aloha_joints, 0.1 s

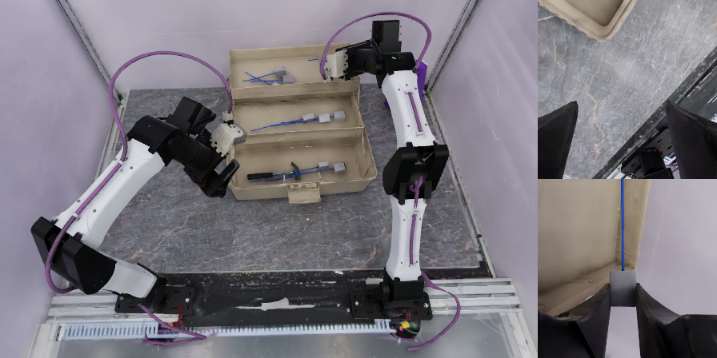R joints 5 133 141 -44 -23 -98, 628 -209 276, 70 48 -53, 52 17 84, 24. L joints -28 82 85 -69 12 19, 246 144 223, 23 -38 -90, -77 -64 7, 83. Camera -166 -18 943, 50 3 -86, 2 -100 -2
[-0.495, 1.437, 1.480, -1.206, 0.211, 0.324, 0.93, 0.084, 2.315, 2.458, -0.764, -0.406, -1.712, 0.27]

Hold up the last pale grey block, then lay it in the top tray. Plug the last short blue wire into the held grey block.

[-0.488, 1.412, 1.445, -1.229, 0.161, 0.342, 0.93, 0.097, 2.363, 2.510, -0.764, -0.362, -1.744, 0.00]
